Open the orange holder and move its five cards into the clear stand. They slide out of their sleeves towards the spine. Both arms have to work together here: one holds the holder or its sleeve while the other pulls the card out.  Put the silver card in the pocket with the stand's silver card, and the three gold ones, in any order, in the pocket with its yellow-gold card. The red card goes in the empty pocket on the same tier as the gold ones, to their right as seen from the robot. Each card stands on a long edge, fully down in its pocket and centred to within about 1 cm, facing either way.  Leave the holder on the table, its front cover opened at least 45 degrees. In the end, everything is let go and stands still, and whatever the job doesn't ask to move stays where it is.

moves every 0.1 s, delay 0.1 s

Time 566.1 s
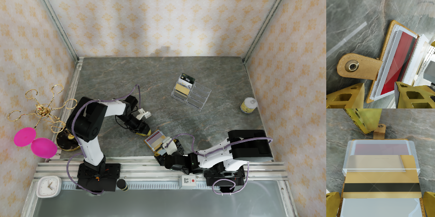C560 R506737323448559562576498566084 L487740339565569467563428472027

R502501499 L492502505
R503502500 L492502505
R503501500 L492501505
R503501501 L492502505
R503501501 L492502505
R503501501 L492501505
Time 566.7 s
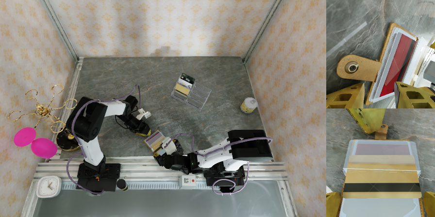C560 R506737323447559561575499566084 L487740339565569467563428472027

R503501501 L492501505
R503501501 L492502505
R502501501 L492502505
R502500501 L496497506503500501500
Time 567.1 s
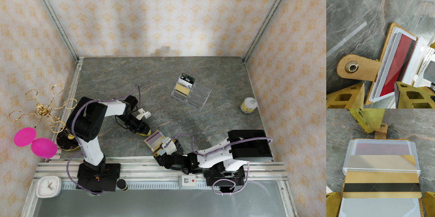C560 R506737323448559561575498566084 L487740339565569467563428472027

R502500501 L499492507505499499500
R502500501 L499490507505499498500
L499487508505499498500
R502499503 L498485508505499498500
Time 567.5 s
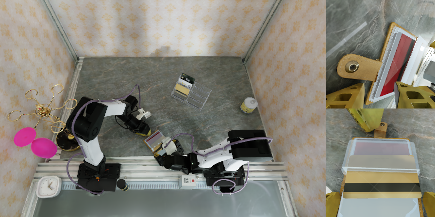C560 R506737323448560561575498566084 L487740339565569467563428472027

R503499504 L498484509505499498500
R505500505 L499483510504499498500
R506499507 L500482511503500497500
R508499509 L503481513502500495500
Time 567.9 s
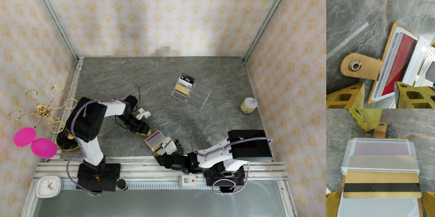C560 R507737324449560562576498565084 L487740340564570468564429471027

R510500509 L505479514500501493500
R510501508501498501500 L509479511497501491500
R509501507501497501500 L510481507494502490500
R506500505501497501500 L510481503493502490500
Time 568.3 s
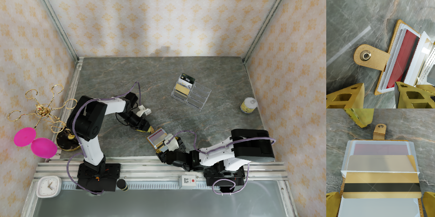C560 R510737327451560563578498563084 L487739344564571471564430468027

R505500505501497501500 L511479503492502489500
R504499504500496502500 L512478503492501488500
R505500505500496502500 L513478503492501488500
R505499505501496502500 L513479503492501488500
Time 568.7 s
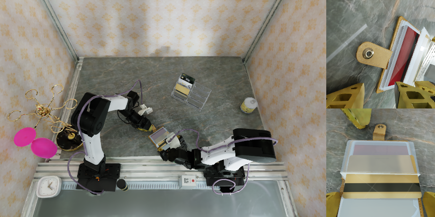C560 R512737330451560564578498562084 L489739346565568467561427469027

R502499502501496501500 L510479502493501489500
R500499499501496501500 L508480500494500490500
R499499498501496501500 L506480499495500491500
R499499498500496502500 L505481499495499492500
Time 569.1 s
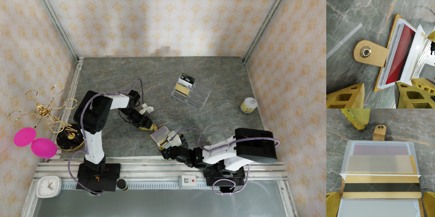C560 R513738331451559564578498562084 L491739346567565464558424470027

R499499498500496502500 L505481499495499492500
R499499498500497502500 L505481499495499492500
R499499498501497501500 L505482499496499493500
R498499498 L504485499497499494500
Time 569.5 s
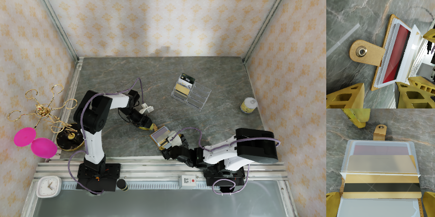C560 R513738331450559563577498564084 L491737347570562463555421472027

R498499498 L503490498497500496500
R498499499 L502493499
R499499499 L501496500
hold
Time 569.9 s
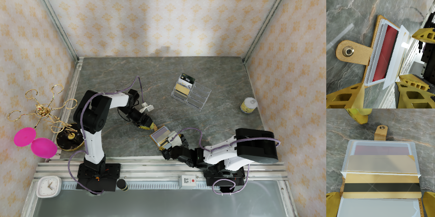C560 R513737331449559563576498564084 L492734346572558462552419474027

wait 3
R500499499500501501500 L502501498
R500499498500502501500 L505502495500501500500
R501499498 L508502493500502500500
R502498497500503501500 L511503491
R503498496501504500500 L513503489500502499500
